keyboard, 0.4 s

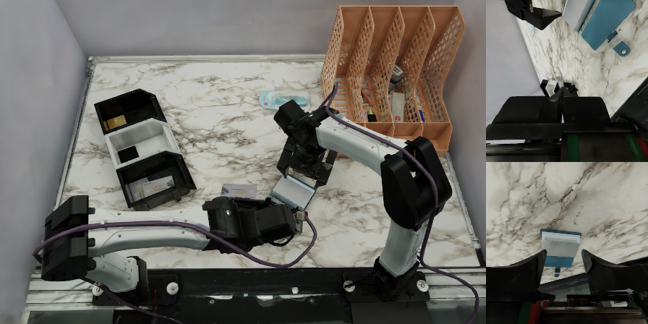R 157 893 450, 13 98 17, 91 -5 -40, 80. L -9 794 338, 18 71 68, 0 69 -72, 1. Camera 955, 0 87 49, 100 0 0

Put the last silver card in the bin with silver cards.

R> d2 r7 k1 q8 j2 L> a40 r2 w22 k4 q6 x1
